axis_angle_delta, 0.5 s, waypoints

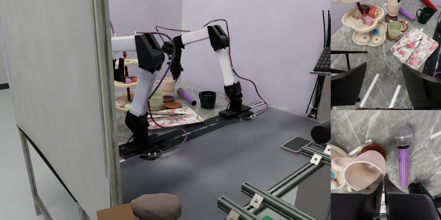R 403 -217 125, 33 -16 -93, -47 -88 -2, 6. L 249 269 250, 44 -83 -35, -88 -47 0, 85. Camera -881 879 583, 73 -58 -36, -62 -78 0

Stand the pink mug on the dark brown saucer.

right position: 0.9 1.0 -2.4; rotation: -0.42 0.09 -0.90 2.4; gripper: 0.0
left position: 0.0 0.0 0.0; gripper: 8.6
